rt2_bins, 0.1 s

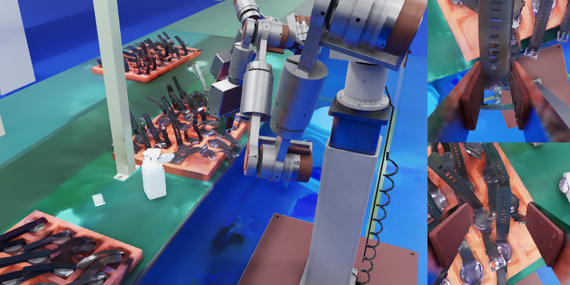R 496 -201 143, 42 -27 -87, -47 -88 4, 49. L 347 137 149, 21 -3 -98, -32 -95 -4, 21. Camera -66 1113 701, 36 -79 -49, -91 -42 0

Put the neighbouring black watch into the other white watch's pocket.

0 128 125 126 126 126 129 104 127 134 120 129 131 141 225
